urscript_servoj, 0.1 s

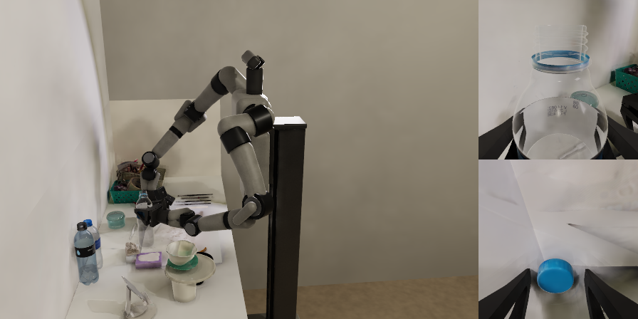R joints -43 35 -71 -66 -62 -33 -41, 448 -196 12, 1 -1 -100, 27 96 0, 48. L joints 15 37 -35 -106 10 -25 1, 458 14 156, 81 -59 5, -59 -81 -1, 57. Torso joints 707. Base. Camera 282 1641 935, -11 -93 -34, -99 12 0
servoj([-0.7428, 0.6049, -1.2444, -1.1603, -1.0771, -0.5787, -0.7084]) # right
rq_move(119) # right
servoj([0.2615, 0.6411, -0.6048, -1.8501, 0.1670, -0.4352, 0.0179]) # left
rq_move(93) # left
set_torso([0.707])
set_base([0.000, 0.000, 0.0000])

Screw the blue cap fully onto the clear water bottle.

servoj([-0.7428, 0.6034, -1.2428, -1.1595, -1.0771, -0.5787, -0.7084]) # right
rq_move(118) # right
servoj([0.2615, 0.6443, -0.6047, -1.8507, 0.1773, -0.4297, 0.0149]) # left
rq_move(208) # left
set_base([0.000, 0.000, -0.0004])
